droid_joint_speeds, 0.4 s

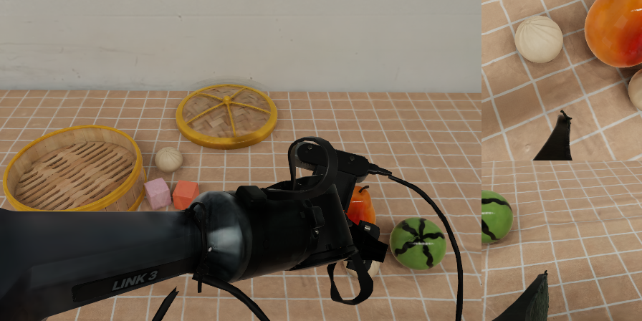R joints -1 2 2 -25 27 23, 169 -346 129, 89 -21 -40, -20 -98 6, 100. L joints -57 114 -84 37 35 -58, 338 -83 110, 56 -25 -79, -41 -91 -1, 72. Camera 18 29 525, 74 -1 -67, -1 -100 1

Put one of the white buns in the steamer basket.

[0.00, 0.00, 0.00, 0.00, 0.00, 0.00, 0.00, -0.08, 0.19, -0.16, 0.06, 0.01, -0.08, 0.27]
